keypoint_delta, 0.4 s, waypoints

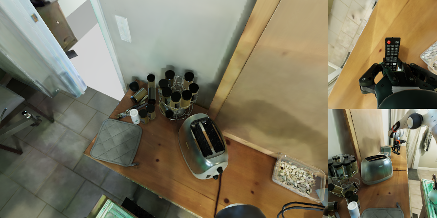R 626 790 -101, 2 100 -3, -17 3 98, 44. Camera 853, 0 88 48, 100 0 0

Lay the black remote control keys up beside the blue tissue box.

R518534501491500533504498456
